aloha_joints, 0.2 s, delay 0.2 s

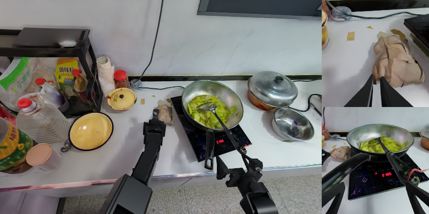R joints 1 6 -1 -113 -6 -1 42, 448 -227 189, 94 1 -34, 1 -100 0, 99. L joints 46 6 -38 31 28 15 -17, 684 34 59, 83 -12 -55, -14 -99 1, 11. Camera 312 88 736, 56 -11 -82, -8 -99 8
[0.810, 0.101, -0.657, 0.534, 0.497, 0.257, -0.291, 0.11, 0.021, 0.108, -0.019, -1.976, -0.109, -0.021, 0.735, 0.99]

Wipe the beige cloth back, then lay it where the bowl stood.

[0.658, -0.045, -0.656, 0.832, 0.491, 0.284, -0.360, 0.00, 0.021, 0.108, -0.019, -1.976, -0.109, -0.021, 0.735, 0.99]
